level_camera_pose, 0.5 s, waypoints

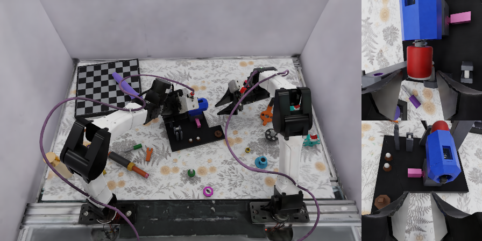R 137 856 568, -96 24 -17, -21 -14 97, 32. L -39 853 568, 55 70 46, 19 44 -88, 54. Camera 963, -2 86 51, 100 2 0
R534714392404524483479486597032 L490713392555570546519544412054

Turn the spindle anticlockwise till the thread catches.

L492711392558568545518543412053
